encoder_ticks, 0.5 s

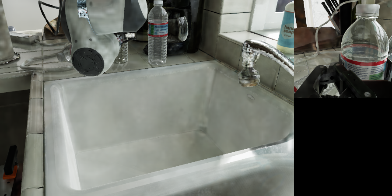R joints 25 12 22 -137 153 122 9, 392 548 113, 34 94 -1, 94 -34 -2, 60. Camera 251 -317 309, 23 86 -46, 96 -26 0
2330,2179,2302,490,3791,3434,2151,60

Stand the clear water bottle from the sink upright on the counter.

2330,2178,2302,490,3791,3434,2151,88
